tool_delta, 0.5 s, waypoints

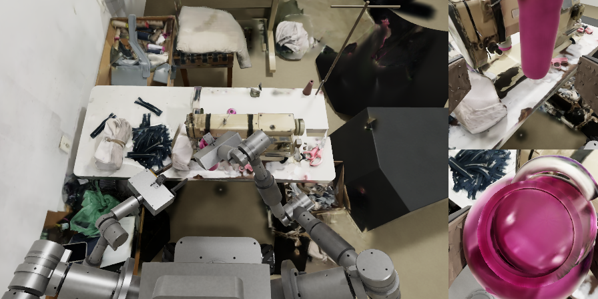R -66 919 386, -34 82 46, 80 0 60, 65. L -184 989 301, 65 40 65, 71 -1 -71, 78. Camera 1207, -1 93 37, 100 1 0

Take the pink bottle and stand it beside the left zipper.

R526441497510500486459 L500500500
